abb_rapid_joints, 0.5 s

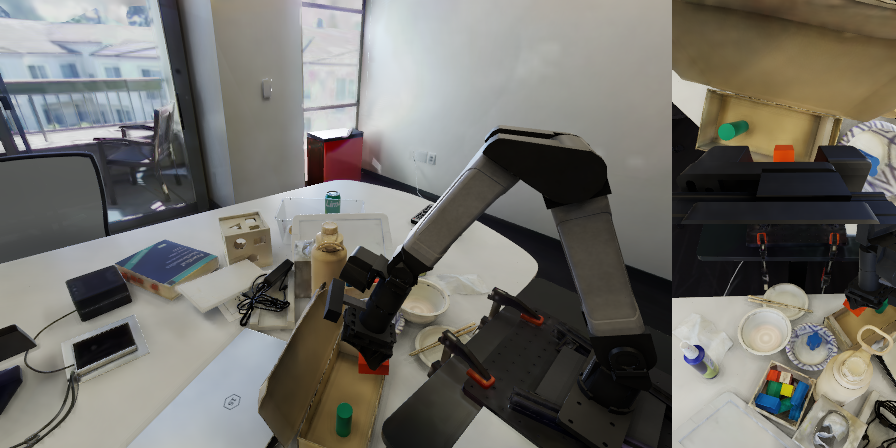R joints 24 121 58 -9 -8 -17, 320 152 85, 22 25 -94, 68 -73 -3, 27. Camera 45 524 637, 65 -60 -47, -67 -74 3
MoveAbsJ [23.7,120.7,57.6,-9.1,-8.0,-17.5], vmax, fine, tool0;
g_MoveTo 26.9;

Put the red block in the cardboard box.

MoveAbsJ [31.4,124.6,60.0,-3.5,0.3,1.2], vmax, fine, tool0;
g_MoveTo 21.4;
